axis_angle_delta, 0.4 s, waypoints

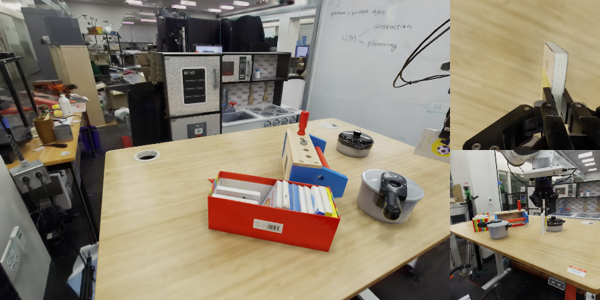R 434 -252 158, 0 0 -100, -27 96 0, 13. Camera 249 639 392, 77 -46 -45, -51 -86 2

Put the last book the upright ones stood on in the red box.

position: -0.1 -0.1 3.0; rotation: 0.73 -0.25 -0.64 0.2; gripper: 0.0
